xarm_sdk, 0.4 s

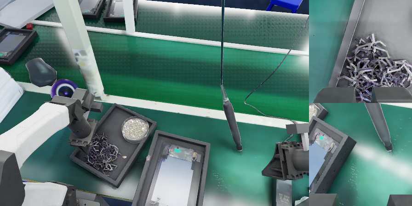R 184 -327 145, 28 57 -77, 44 -79 -42, 20. L 179 272 73, 10 0 -99, 2 -100 0, 1. Camera -79 -24 771, 59 11 -80, 18 -98 0
right.set_servo_cartesian([183.8, -327.5, 145.4, -151.5, -28.2, 14.5])
right.set_gripper_position(233)
left.set_servo_cartesian([179.1, 272.0, 72.7, -179.9, -5.8, 1.4])
left.set_gripper_position(9)

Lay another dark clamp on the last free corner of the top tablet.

right.set_servo_cartesian([184.0, -327.5, 145.4, -151.5, -28.3, 14.5])
left.set_servo_cartesian([154.6, 181.9, 106.3, -180.4, -5.9, 1.7])
left.set_gripper_position(0)
